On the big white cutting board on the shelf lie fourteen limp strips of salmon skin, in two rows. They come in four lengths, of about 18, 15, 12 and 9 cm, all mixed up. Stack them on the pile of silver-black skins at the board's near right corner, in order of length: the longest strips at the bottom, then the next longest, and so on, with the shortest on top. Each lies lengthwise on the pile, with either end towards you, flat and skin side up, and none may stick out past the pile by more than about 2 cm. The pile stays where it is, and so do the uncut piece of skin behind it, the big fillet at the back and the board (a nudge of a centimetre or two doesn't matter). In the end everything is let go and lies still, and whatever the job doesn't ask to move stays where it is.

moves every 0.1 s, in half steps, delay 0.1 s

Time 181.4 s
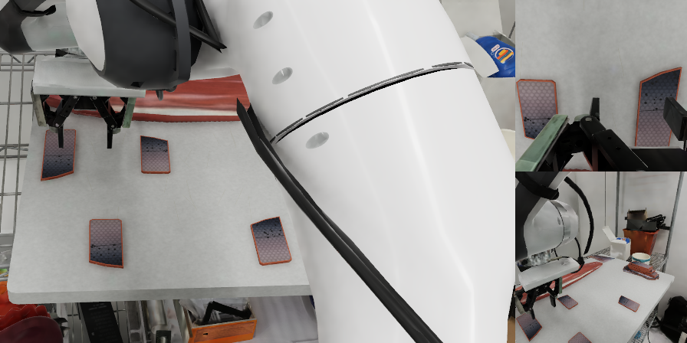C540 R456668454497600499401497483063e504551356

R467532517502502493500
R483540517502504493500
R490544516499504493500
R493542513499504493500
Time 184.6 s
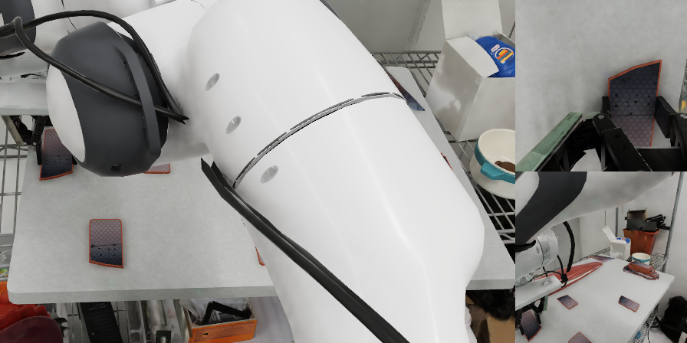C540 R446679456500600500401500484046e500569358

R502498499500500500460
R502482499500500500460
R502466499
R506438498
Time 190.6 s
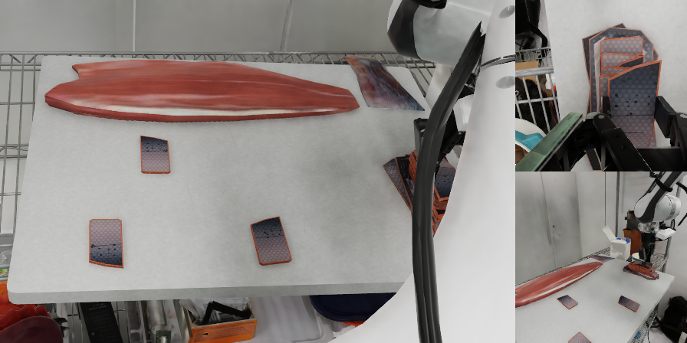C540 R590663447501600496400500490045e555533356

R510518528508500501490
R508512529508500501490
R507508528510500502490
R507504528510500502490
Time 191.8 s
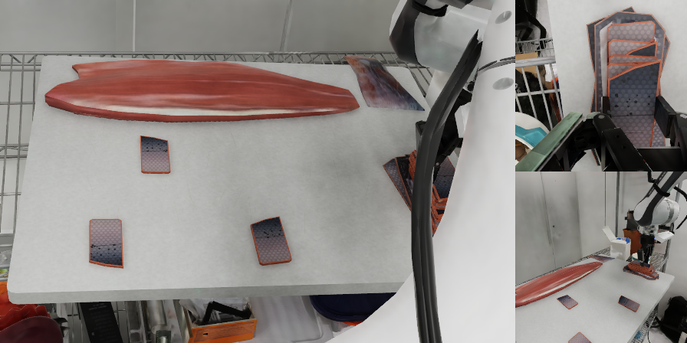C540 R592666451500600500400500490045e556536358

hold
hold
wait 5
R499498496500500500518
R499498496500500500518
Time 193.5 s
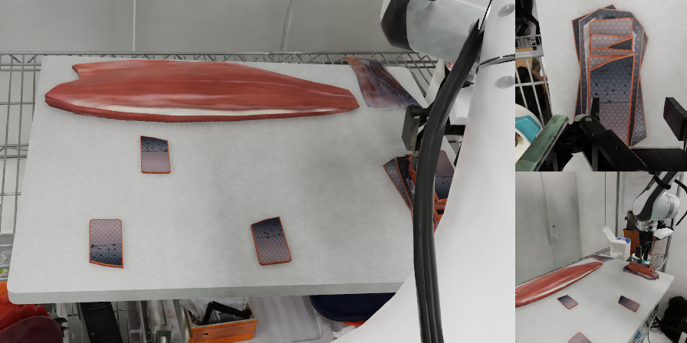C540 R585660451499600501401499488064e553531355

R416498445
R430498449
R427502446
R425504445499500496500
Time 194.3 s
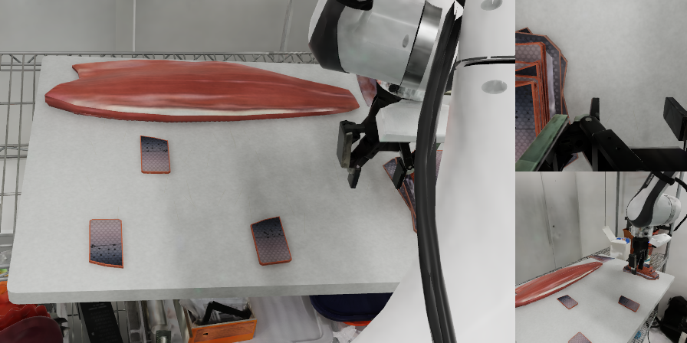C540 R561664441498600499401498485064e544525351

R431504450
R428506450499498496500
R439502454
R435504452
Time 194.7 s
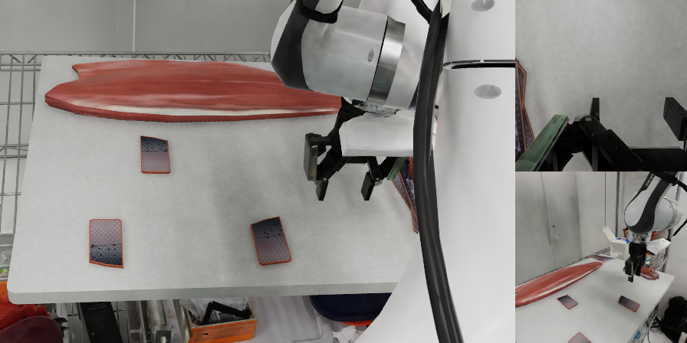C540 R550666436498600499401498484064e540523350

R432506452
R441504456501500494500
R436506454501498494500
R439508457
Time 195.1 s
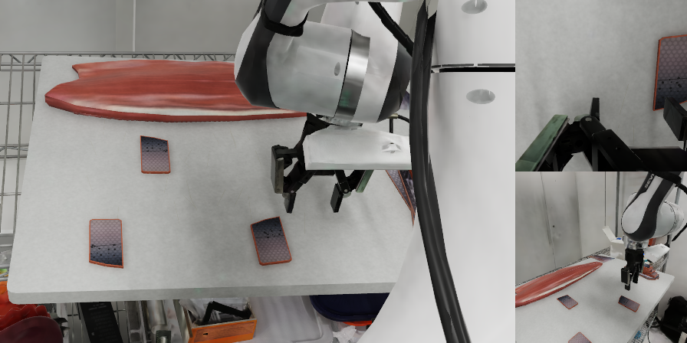C540 R539669431498600499402498483064e535522349

R445508457
R462502466
R479510474
R492514481
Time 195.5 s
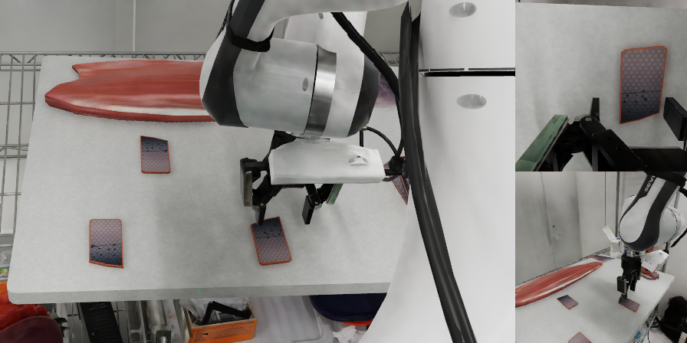C540 R529672427498600499402498482064e532522349

R497520484
R497522487502500496500
R497526490
R495526491
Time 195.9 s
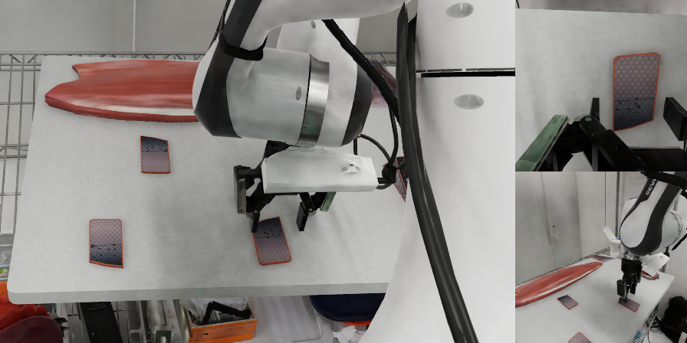C540 R528674425498600499402498481064e531523349

R496524493
R496524493
R498522494
R499516496
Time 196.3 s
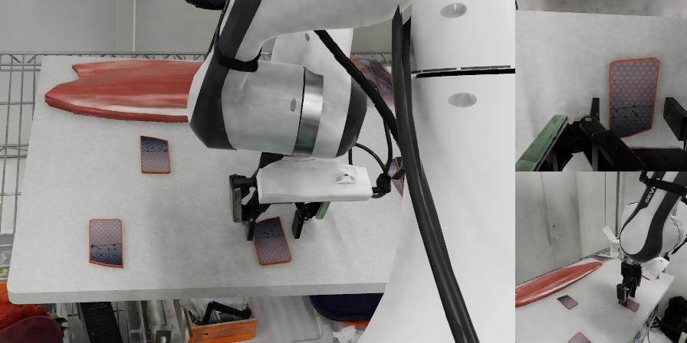C540 R527677425498600499402498481064e531524350

R500510497
R502506499
R502504499
R502504499
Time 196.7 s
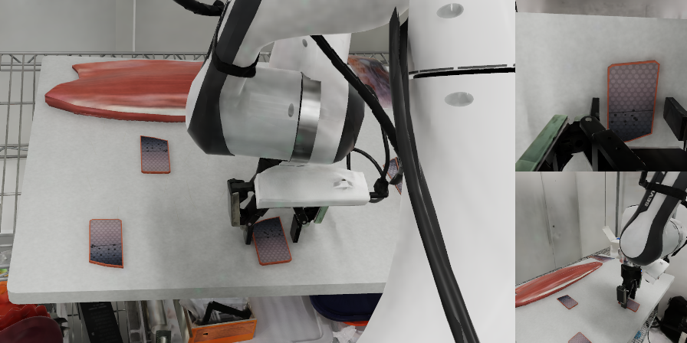C540 R527678424498600500402498482064e530525351

R503502497
R503502497
R506500498
R506500498
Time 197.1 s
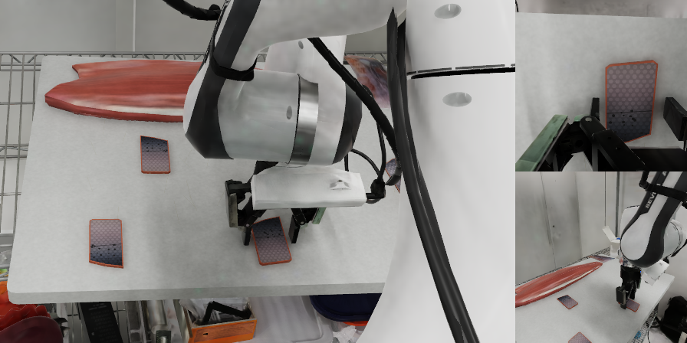C540 R526679424499600500402499482064e530525351

R504500499
hold
hold
hold
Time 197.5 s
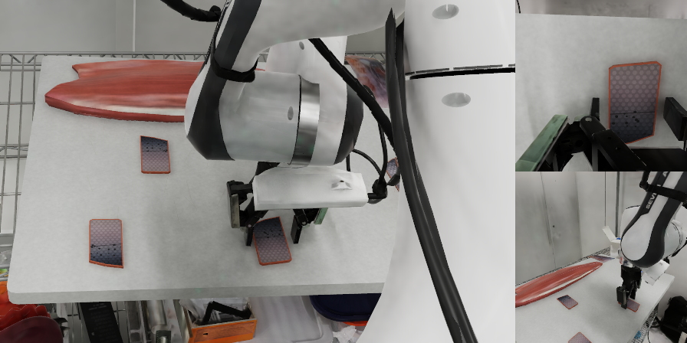C540 R527679424500600500402500482064e530525351

hold
R498500501500498500460
R498500501500498500460
R498500501500498500460
R498500501500500500460
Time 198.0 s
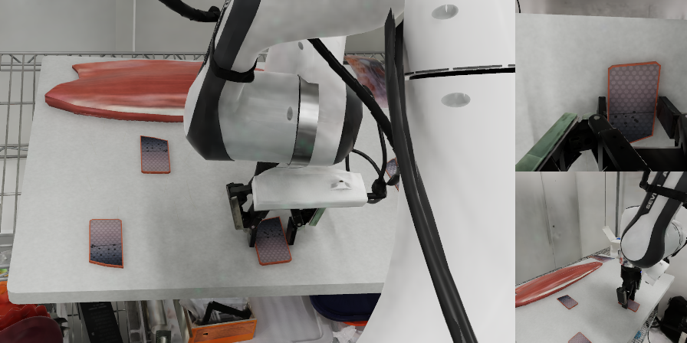C540 R527679424500600500402500481049e530525351

R500500503500500500460
R501500502500500500460
R503484503500500500460
R503468503
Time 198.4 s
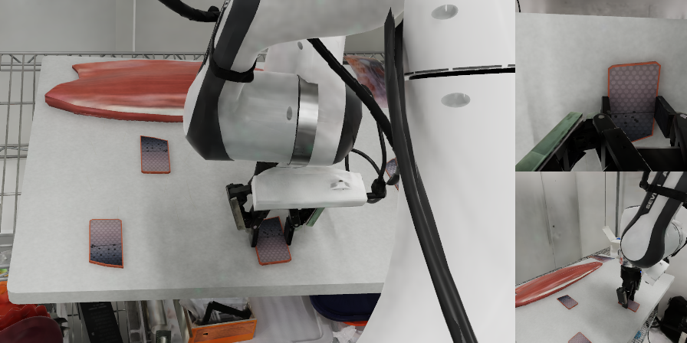C540 R527679424500600500402500481046e530525351

R520446512
R535428518
R559426524498502501490
R574434527496502501490
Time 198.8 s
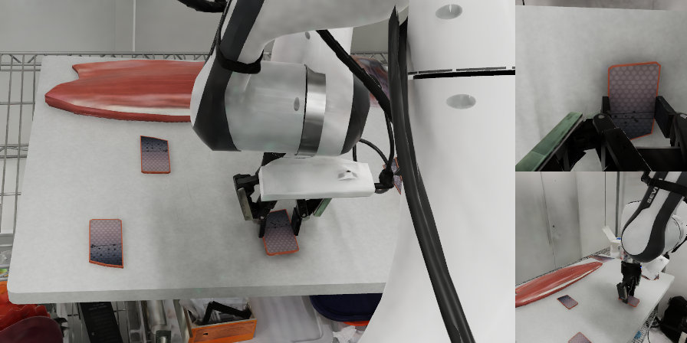C540 R530674427501600502402501482046e531523349

R569450524494502502490
R571460527494500502490
R571466530495500504490
R561470528
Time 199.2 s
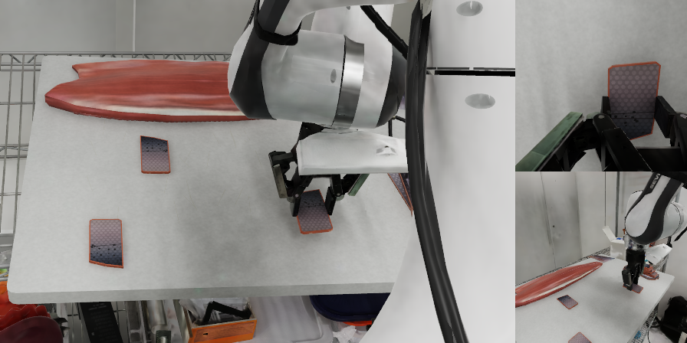C540 R541668431502600501401502485046e535521348

R565468532
R569468534495500504490
R559472532
R565472535
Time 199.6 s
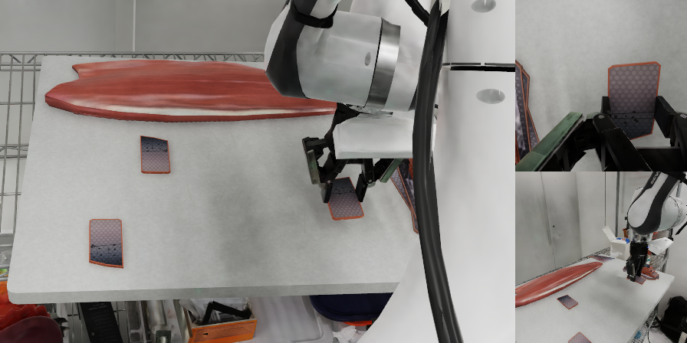C540 R552664435501600501401502486046e539521348

R569474537495500504490
R560480536
R566482539
R570484541495500504490
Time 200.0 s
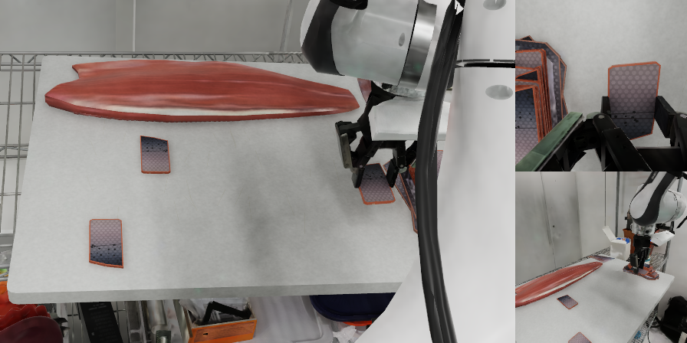C540 R562660440502600501401502487045e543521349

R560488539
R567490541
R572492544498500504490
R563494542
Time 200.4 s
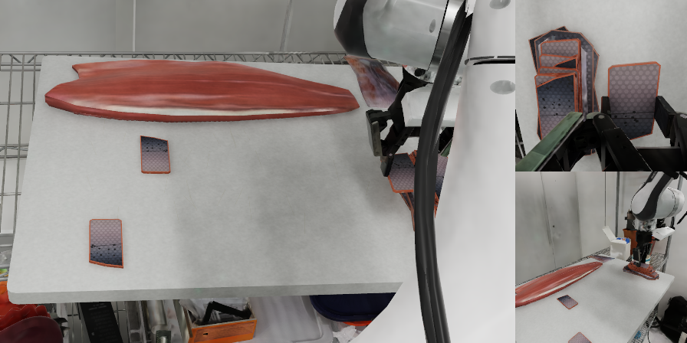C540 R573657444502600501401502489045e547524350

R565500542497500505490
R561504540497500505490
R557506541497500505490
R541508534497500505490
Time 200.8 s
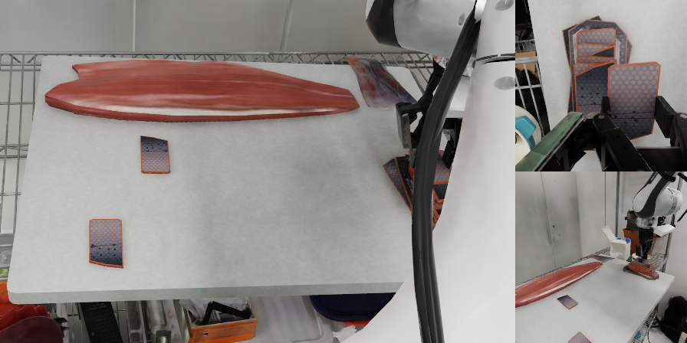C540 R584656449503600501401503490045e551527353

R527518530498498507490
R515526524498498507490
R508530519498498507490
R504530517498498507490
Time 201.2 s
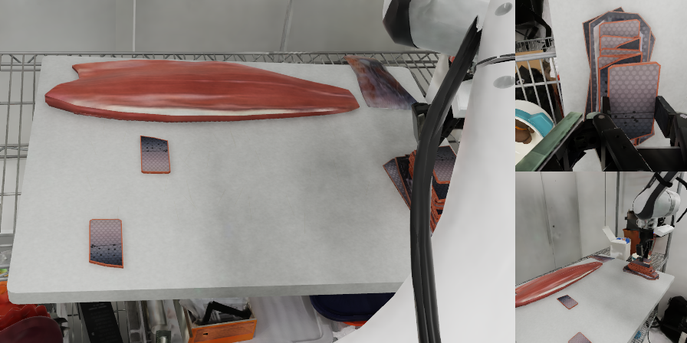C540 R589658451503600500400503491045e553531355

R503526516498498507490
R503522516499498508490
R504518517499498508490
R504518517499498508490
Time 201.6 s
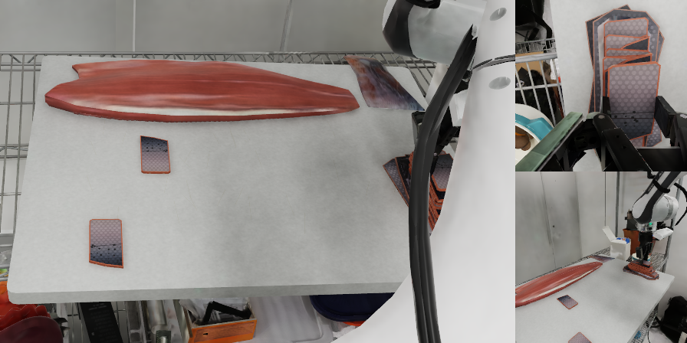C540 R591662452504600500401504491045e554534357

R501516517499498508490
R496510514499500508490
R492506512500500510490
R490502510500500510490
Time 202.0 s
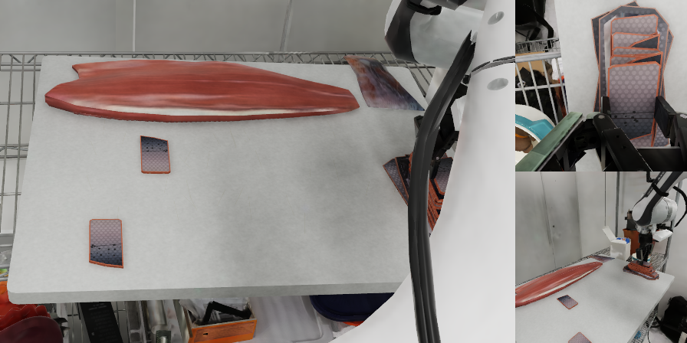C540 R592664453504600499401504490045e555537358

R490500510500500510490
R490500510500500510490
R492500509499498508490
R494502505
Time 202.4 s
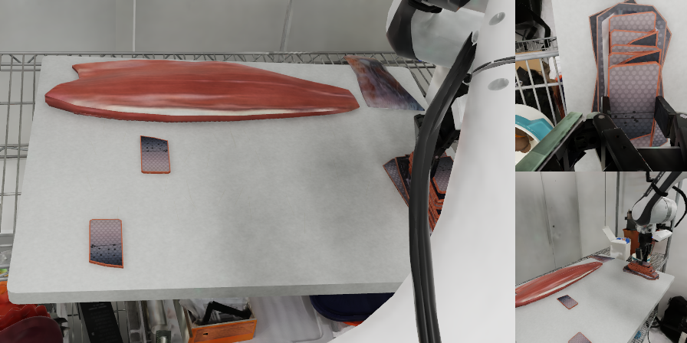C540 R592664453502600500400502491045e555537358

R495502504
R498502501
R497502500
hold
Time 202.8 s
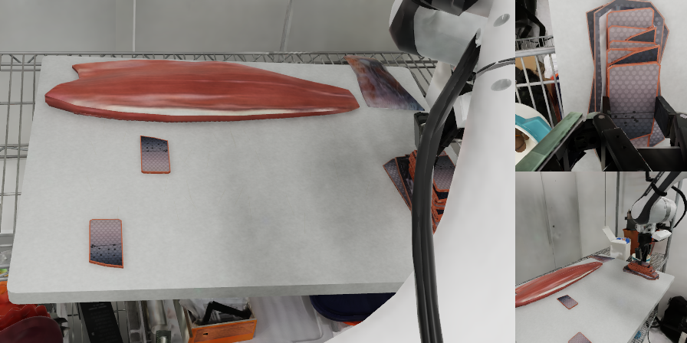C540 R591665454499600499401499490045e556538359

hold
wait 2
R502498499502500499516
R502498499502500499516
R500488497502500499516
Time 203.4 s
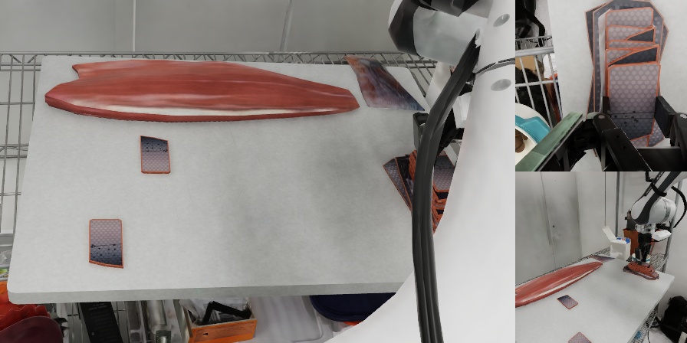C540 R591665454499600499401499490048e556538359

R500478497502500499511
R484462500
R470448501
R439454501
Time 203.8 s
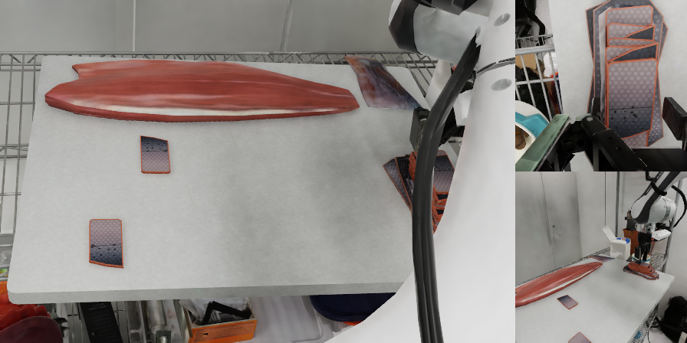C540 R591663455499600500401499490062e556537358

R415466497
R414480493
R409492486
R409496486
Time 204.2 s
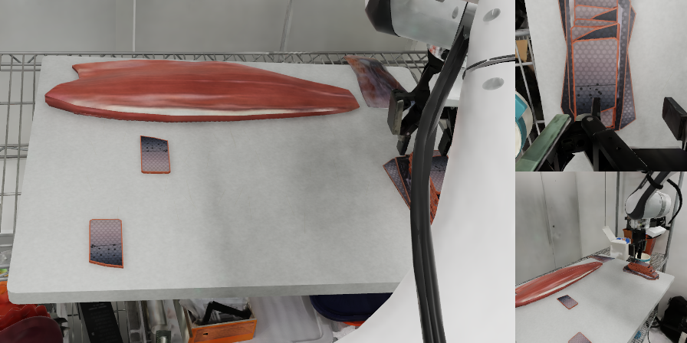C540 R578659458499600501401499488062e551535358

R423496485
R420498488
R419498489500502497500
R427498490
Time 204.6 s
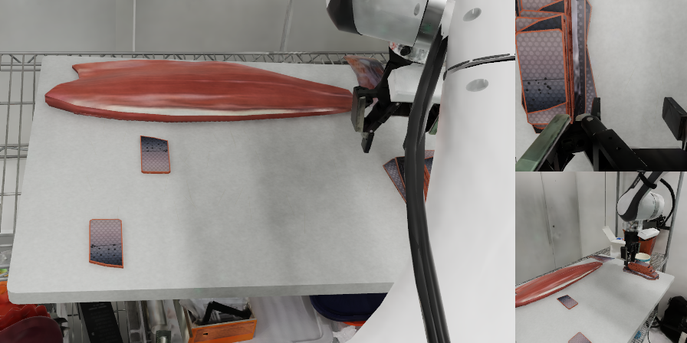C540 R567660458498600499401498488062e546535358

R424500492
R421502495
R429502496
R425504497501502494500
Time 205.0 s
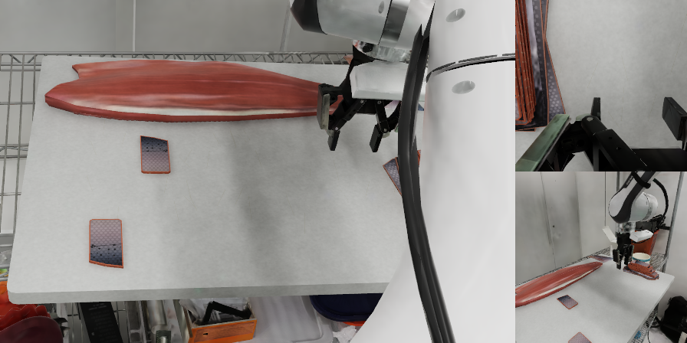C540 R554661459498600499401497487062e542535358

R422508499502502493500
R432510499502502493500
R429514501502502493500
R426516504502502493500
